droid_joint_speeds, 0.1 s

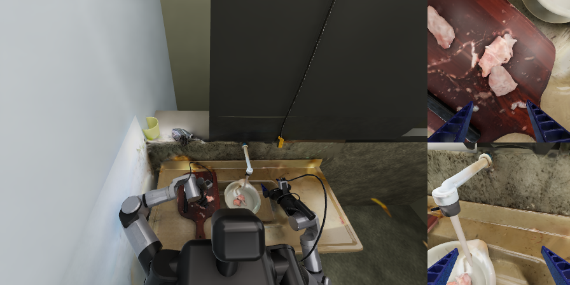R joints 4 -37 -30 -136 -60 57 -96, 437 -320 306, 92 26 -29, 28 -96 1, 103. L joints -77 59 -56 -116 80 84 60, 370 96 199, 19 -18 -97, -70 -71 0, 69. Camera -76 64 1216, 68 -4 -73, -3 -100 3

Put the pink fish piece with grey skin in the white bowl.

[0.00, 0.00, 0.00, 0.00, 0.00, 0.00, 0.00, 0.00, 0.01, -0.21, -0.13, -0.08, -0.35, 0.11, -1.21, 0.37]
